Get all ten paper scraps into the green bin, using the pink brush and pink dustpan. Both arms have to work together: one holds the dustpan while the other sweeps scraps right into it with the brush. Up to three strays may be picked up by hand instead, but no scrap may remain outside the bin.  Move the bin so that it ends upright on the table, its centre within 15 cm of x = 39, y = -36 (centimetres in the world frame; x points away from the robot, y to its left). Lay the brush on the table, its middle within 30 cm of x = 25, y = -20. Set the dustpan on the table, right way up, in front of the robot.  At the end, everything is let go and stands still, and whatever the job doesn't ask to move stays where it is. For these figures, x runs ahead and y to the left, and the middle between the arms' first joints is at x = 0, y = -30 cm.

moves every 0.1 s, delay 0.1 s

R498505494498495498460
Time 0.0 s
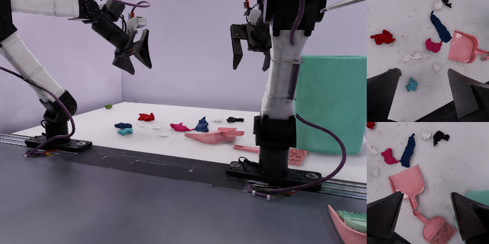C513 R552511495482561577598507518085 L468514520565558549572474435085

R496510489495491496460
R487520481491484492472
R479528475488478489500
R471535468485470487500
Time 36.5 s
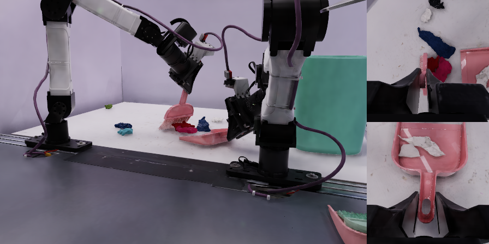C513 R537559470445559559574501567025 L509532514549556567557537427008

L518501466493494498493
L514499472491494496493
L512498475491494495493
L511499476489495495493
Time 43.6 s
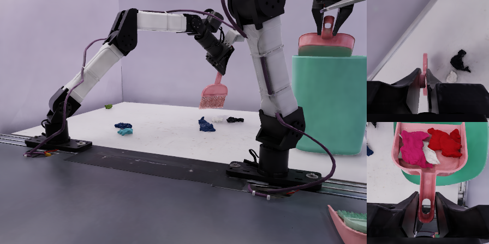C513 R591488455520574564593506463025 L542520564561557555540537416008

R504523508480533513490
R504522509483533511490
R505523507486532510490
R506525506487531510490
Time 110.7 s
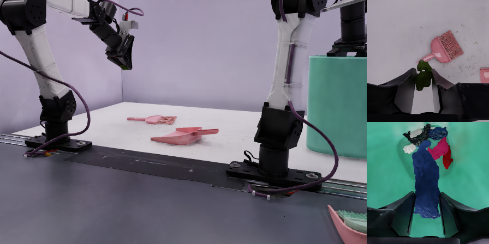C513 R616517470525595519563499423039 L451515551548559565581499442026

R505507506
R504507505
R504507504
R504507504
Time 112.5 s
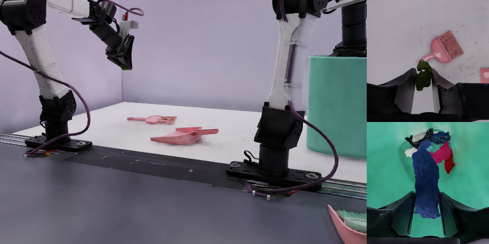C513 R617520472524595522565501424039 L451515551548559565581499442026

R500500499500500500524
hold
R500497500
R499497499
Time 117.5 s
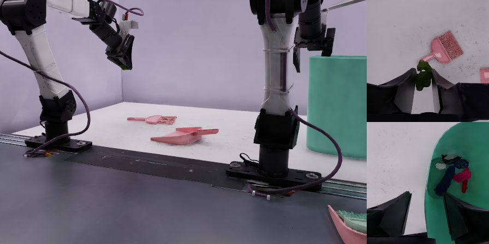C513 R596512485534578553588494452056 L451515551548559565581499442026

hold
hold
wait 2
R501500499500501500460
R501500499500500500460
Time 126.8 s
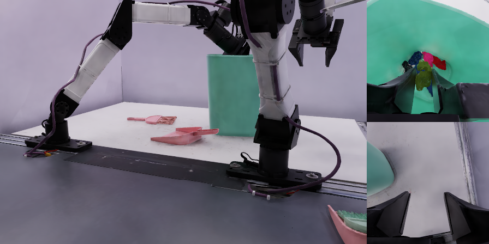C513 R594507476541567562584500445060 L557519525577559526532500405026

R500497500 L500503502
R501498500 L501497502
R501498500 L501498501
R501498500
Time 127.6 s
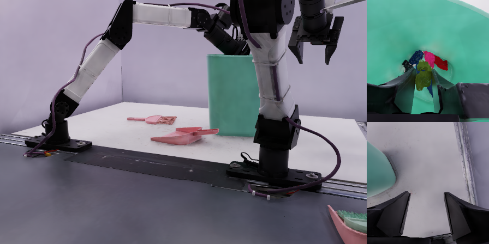C513 R594506476541565564584501446060 L557520525576559527534500406026

R500502499
R500502499
R500502499 L500500499500500501530
R500502499 L500500499500500501530
R500502500 L500500500500500501528
R499502500
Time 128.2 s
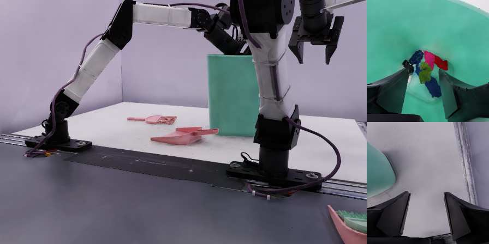C513 R594506476541566564584501446060 L557521525576559527534500406053

L499494500500500500500
L499489499500501499500
L501477495501502496500
L504468492501504495500
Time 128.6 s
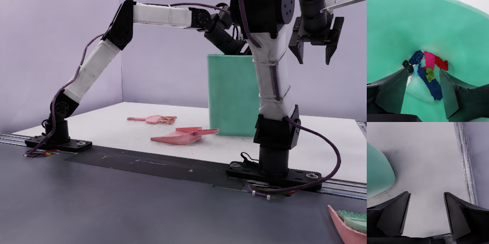C513 R594506476541566563584501445060 L557520526576559528534500406054

L506452488503506491500
L506438486504506488500
L493440486504506488500
L478441486503506489500
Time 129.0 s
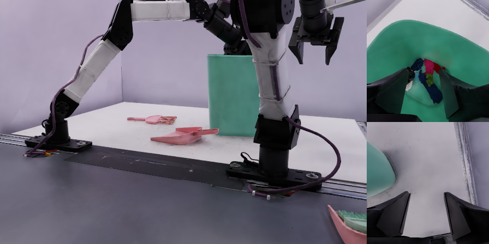C513 R594506476540566563584501445060 L559509526581552528533500406054

L454450489503505492500
L438449493503504492500
L424449499503501492500
L420451507503499492500
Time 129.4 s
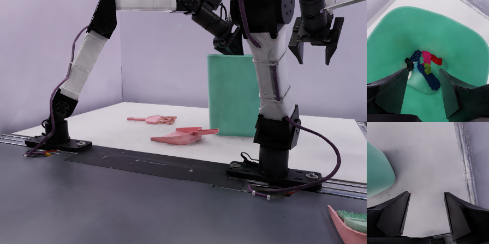C513 R594506476540566563584501445060 L546503521581552526531499405054

L417463511503495495500
L418475510502493498500
L418492507500490501500
L416504506499487504500
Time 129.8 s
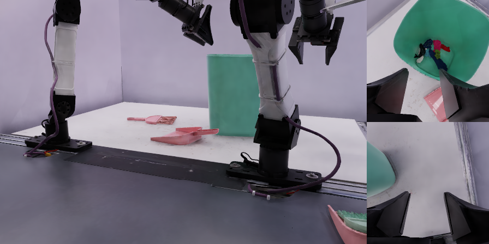C513 R594506476540566563584501445060 L524493524581548532537498407054

L413516503497485507500
L412520503496483508500
L413523503496482507500
L413525503496482507500
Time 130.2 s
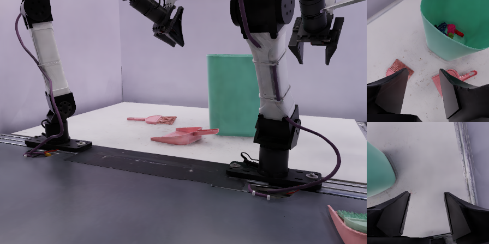C513 R594506476540566563584501445060 L496494526573552543551499414054

L421527502496483507500
L429527502495485506500
L447523501496488505500
L460519500496491504500
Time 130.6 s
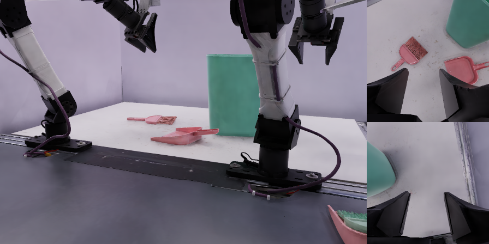C513 R594506476540566563584501445060 L475499527564555554565500424054

L477514497497496503500
L487510496498499503500
L493509496498500502500
L494509496
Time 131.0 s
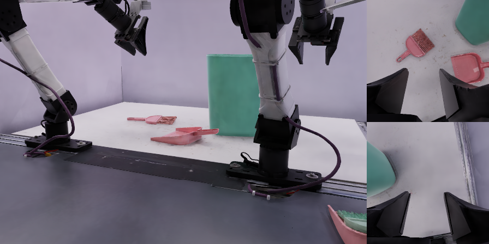C513 R594506476540566563584501445060 L466501528558558558571500429054

L495508496
L495508496
L496506497
L497503498
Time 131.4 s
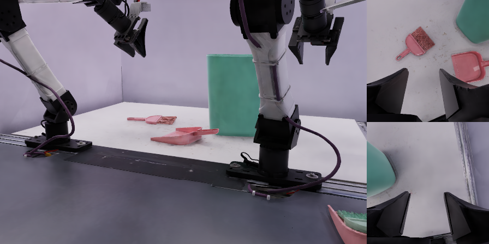C513 R594506476540566563584501445060 L465503527557559557571500429054

L498501499
hold
hold
hold
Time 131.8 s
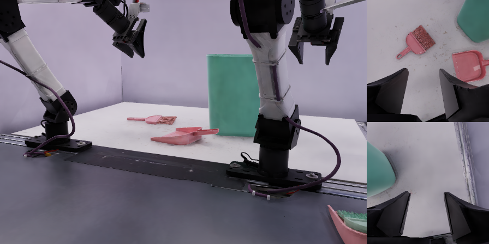C513 R594506476540566563584501445060 L464503527557559557571500430054

hold
hold
hold
hold
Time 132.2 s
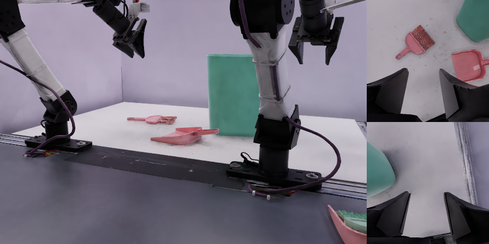C513 R594506476540566563584501445060 L464503527557559557571500429054

hold
hold
hold
hold
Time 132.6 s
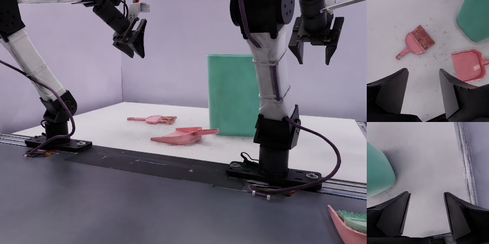C513 R594506476540566563584501445060 L464503527557559557571500429054

hold
hold
hold
hold
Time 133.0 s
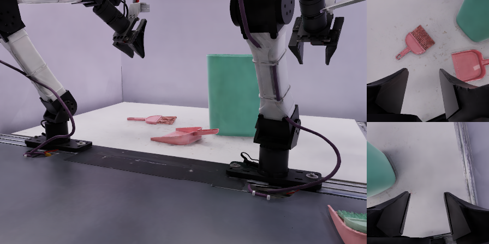C513 R594506476540566563584501445060 L464503527557559557571500429054

hold
hold
hold
hold
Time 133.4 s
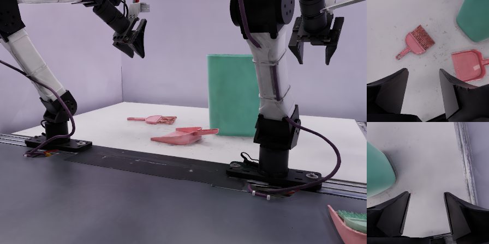C513 R594506476540566563584501445060 L464503527557559557571500429054

done
